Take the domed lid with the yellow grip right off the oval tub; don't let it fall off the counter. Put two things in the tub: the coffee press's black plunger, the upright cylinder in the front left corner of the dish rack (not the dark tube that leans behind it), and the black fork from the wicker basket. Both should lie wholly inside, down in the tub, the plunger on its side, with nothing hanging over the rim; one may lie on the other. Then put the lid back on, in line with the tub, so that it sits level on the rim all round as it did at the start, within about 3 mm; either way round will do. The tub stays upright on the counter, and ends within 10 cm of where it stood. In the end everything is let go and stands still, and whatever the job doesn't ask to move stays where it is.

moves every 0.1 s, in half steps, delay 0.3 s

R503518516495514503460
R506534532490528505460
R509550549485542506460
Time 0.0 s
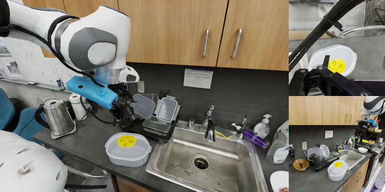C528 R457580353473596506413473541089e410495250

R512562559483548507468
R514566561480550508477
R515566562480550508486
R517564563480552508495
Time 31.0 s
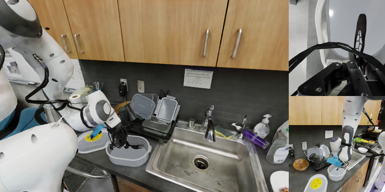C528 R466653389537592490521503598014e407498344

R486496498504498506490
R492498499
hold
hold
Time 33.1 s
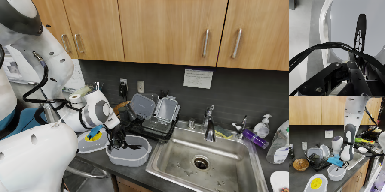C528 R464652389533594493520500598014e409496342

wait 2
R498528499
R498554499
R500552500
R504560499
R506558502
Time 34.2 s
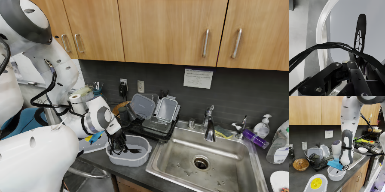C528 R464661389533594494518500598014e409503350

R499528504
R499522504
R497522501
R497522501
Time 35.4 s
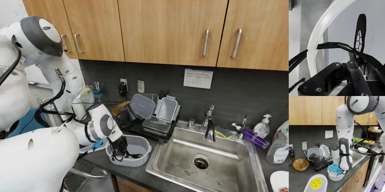C528 R464671389534594493517501598014e408512359

hold
hold
hold
hold
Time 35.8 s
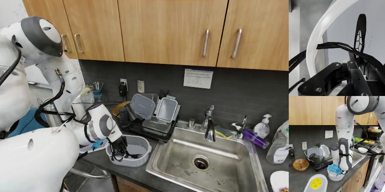C528 R464672389534594493519500598014e408512359

R502486501500498500540
R501472503500498500540
R501428509500498500540
R503384516500498500540
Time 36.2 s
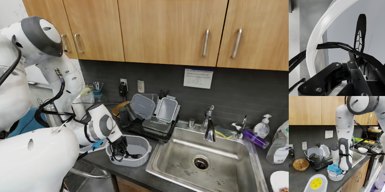C528 R464672389534594493520500598015e408512359

R491352529499488497540
R473340531497480497540
R453362535496466492539
R445390534497458489531
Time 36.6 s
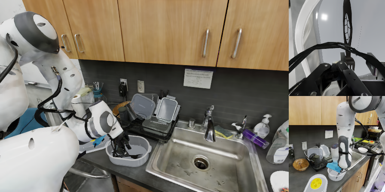C528 R467665393536593496520497598046e407508355

R446422535496454486522
R456440538495452482513
R465450543497452478505
R473452550499450477500
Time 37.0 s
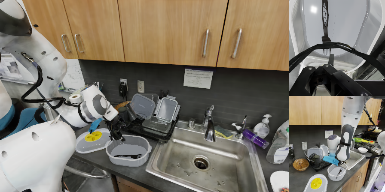C528 R462645404542591505505492600080e400498341

R476454560502448473500
R478452567503448472500
R479452571504448470500
R478450575504448468500
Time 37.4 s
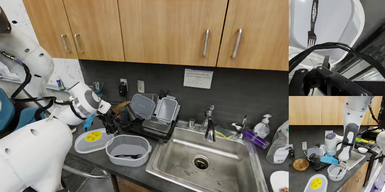C528 R455638411546587516483492598089e393498335

R477448577504448468500
R477448577504446468500
R480450573504450470500
R484454566503454472500
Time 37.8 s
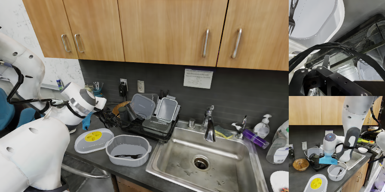C528 R450634420550582528462491592089e385502333

R488458557504460474500
R493466540502472480500
R500478534501478484500
R503486530499482485500
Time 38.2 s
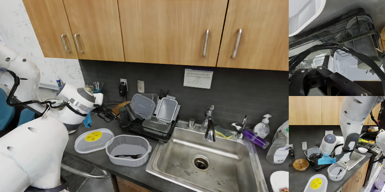C528 R446628432550575544440493579089e376509332

R505488531498484487500
R507492530499486489500
R507494530499486491500
R508498528499486491500
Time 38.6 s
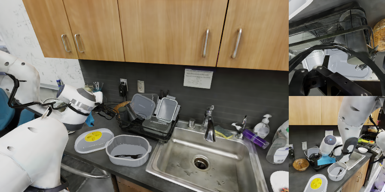C528 R445627436550571550433496574089e372513333

R506502527497486491500
R505502525496488492500
R500500519498490493500
R499496515497490495500
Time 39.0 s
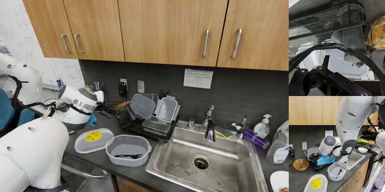C528 R446626439550569552430497571089e371517335

R497494510497492495500
R498494508497494497500
R498494508497494497500
R496494507497494497500
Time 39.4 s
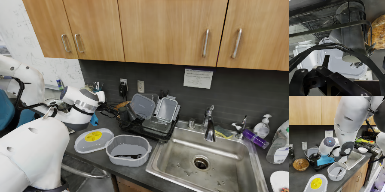C528 R447627441550568553429498570089e370519337

R498494506497494497500
R499496504
R501496503
R502496501
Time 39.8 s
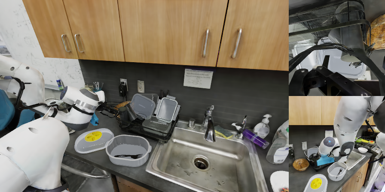C528 R446627442550568554427499569089e370519337

R501496498
R501496498
R499496497
R499496497
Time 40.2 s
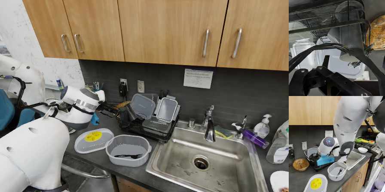C528 R446627442550568554426500568089e370519337

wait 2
R497498497
R497500497
R497500497
R497500497
R497500497
R497500497
hold
R499500496
R501500496
R501500496
hold
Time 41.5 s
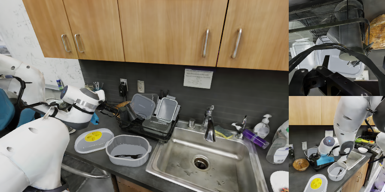C528 R446626443549568554426500568089e370519337

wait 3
R513516513
R525532525
R534546537
R538554546
R534552549
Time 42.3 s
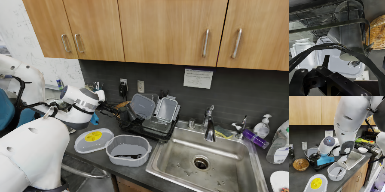C528 R446627442550568554426500568089e371519337

R531550548
R524546544
R519544538
R517540533
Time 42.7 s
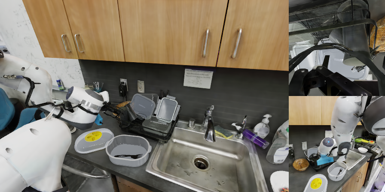C528 R451631445549569553427500568089e373521343

R515538530
R514538528
R514538528
R517540526
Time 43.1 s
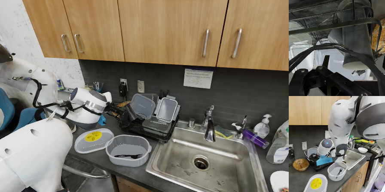C528 R453634448550569553427501568089e375525347

R513536523
R512534521
R509530518
R506528515
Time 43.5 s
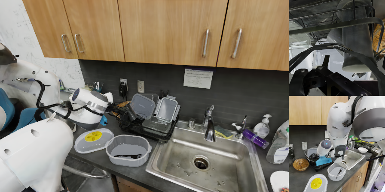C528 R454635450550569553427501568089e375527349

R506528515
R506528513
R507526511
R506518508
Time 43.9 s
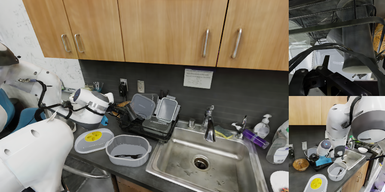C528 R455636451550568553427501568089e376528350

R504508506
hold
R497496501
R496494499
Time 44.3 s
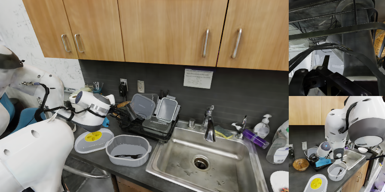C528 R456640452550568554426500568089e376531352

R497496497
R497496495
R497496495
R497496495
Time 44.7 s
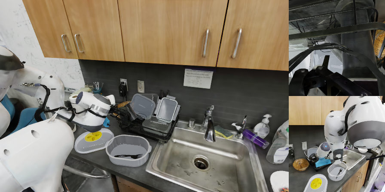C528 R456640453550568554426501567089e376532352

R497496495
R497496495
R497496495
R497496495
R499498496
R500498494
R500500494
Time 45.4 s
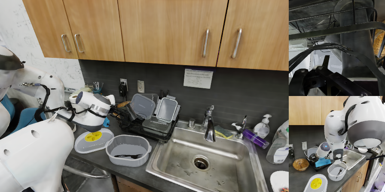C528 R456640453550568554426500568089e376532352

R501500496
hold
hold
hold
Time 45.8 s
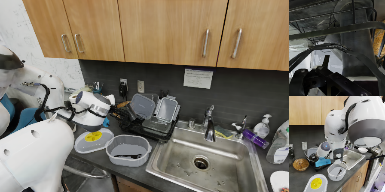C528 R456639453549568554427499568089e376532352

hold
R500500500498500499460
R502500501498500499460
R502500501498500499460
R502500501498500499460
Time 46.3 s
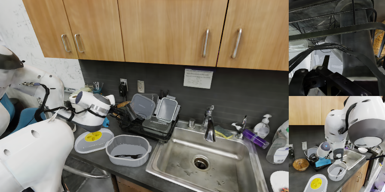C528 R455639452549568554427499568088e376531352

R502500501498500499460
R500500500498500499460
R500500500500500500460
R500500500500500500460
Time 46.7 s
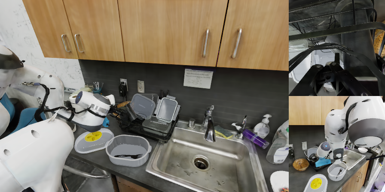C528 R456639452549568554427499568058e376531352

R499500502500498500460
hold
hold
hold
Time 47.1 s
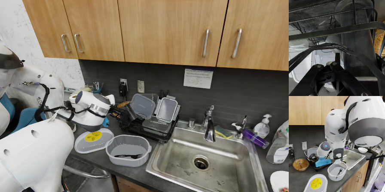C528 R456639452550568554427500568058e376531352

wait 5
R500494500
R502488501
R503482499
R505478497
R506478496
R506478496
R506476496
R504474495
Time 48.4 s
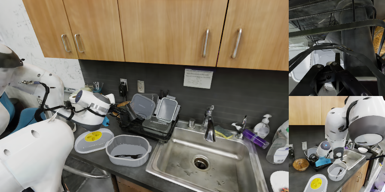C528 R455638453549568554426500567058e376530352

R504474495
R504476493
R504476493
R502476492
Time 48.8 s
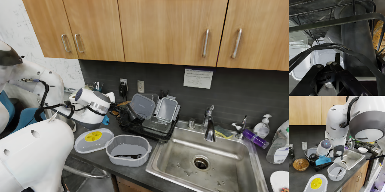C528 R456636453549568554426500567058e377527351

R502474492
R502472492
R502476492
R499476489
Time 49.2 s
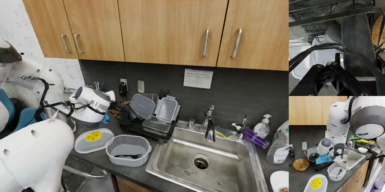C528 R456633453548569555425499567058e378525351

R497476489
R496474488499504496490
R496474488499504496490
R497476489
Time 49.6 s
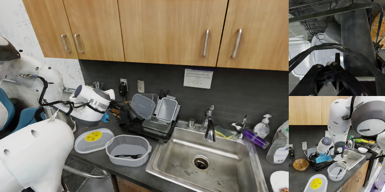C528 R455631453547569555425498566058e379523350

R499476489
R503474490
R505472491
R505470491
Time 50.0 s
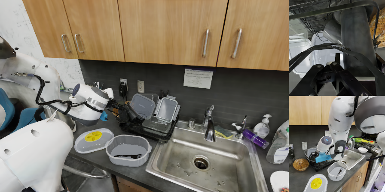C528 R454628452548568555425499566058e378521348

R502474492
R502474492
R501474492
R502474492
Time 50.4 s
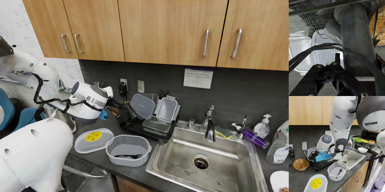C528 R454626452548568555425499566058e378519346

R502472492
R500476494
R500476494
R498476493
